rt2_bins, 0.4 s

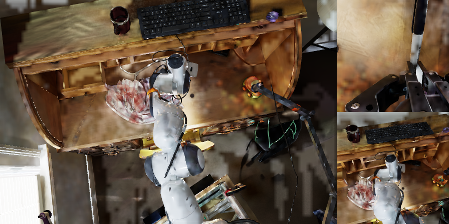R 683 -389 36, 8 -23 -97, 100 5 7, 10. Camera 291 -42 1385, 19 -12 -98, -54 -84 0

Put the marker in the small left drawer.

0 112 179 179 96 129 190 255
